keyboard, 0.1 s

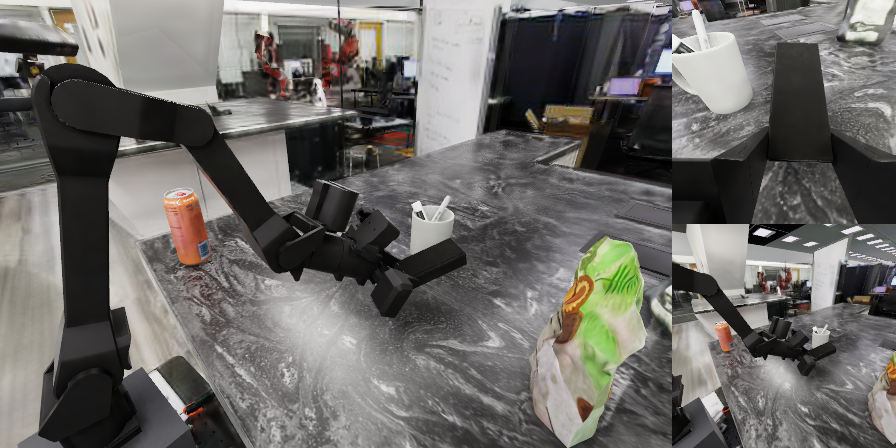R 107 335 470, 84 46 29, 29 8 -95, 43. Camera 388, -2 45 89, 100 4 0

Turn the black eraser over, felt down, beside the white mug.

> r4 i1 l2 x5
